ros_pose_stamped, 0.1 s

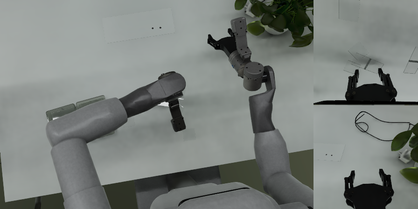R 574 -217 114, 81 13 -58, 14 -99 -2, 72. L 373 15 49, 0 0 -100, -18 98 0, 57. Camera 220 83 1131, 13 -2 -99, -16 -99 0
right_pose: {position: {x: 0.5743, y: -0.2171, z: 0.1138}, orientation: {x: -0.887, y: -0.059, z: -0.457, w: 0.041}}
right_gripper: {position: 0.0724}
left_pose: {position: {x: 0.3727, y: 0.0153, z: 0.0488}, orientation: {x: 0.091, y: -0.996, z: 0.000, w: 0.002}}
left_gripper: {position: 0.0573}

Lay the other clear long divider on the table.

left_pose: {position: {x: 0.3726, y: 0.0155, z: 0.0490}, orientation: {x: 0.207, y: -0.978, z: -0.001, w: 0.002}}
left_gripper: {position: 0.0582}
